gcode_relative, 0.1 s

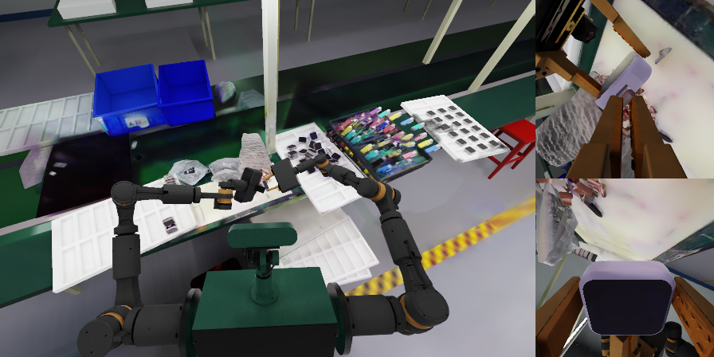R 584 -25 83, -14 87 -46, -85 -35 -40, 47. L 554 10 118, 52 -41 -75, -64 39 -66, 3. Camera -97 -4 1001, 62 -2 -79, -4 -100 0

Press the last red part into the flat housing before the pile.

T1 G91 G1 X0.4 Y0.0 Z0.3 A0.0 B0.0 C0.0 S35.2
T2 G91 G1 X-1.7 Y2.1 Z1.4 A1.9 B-1.3 C-2.8 S39.2
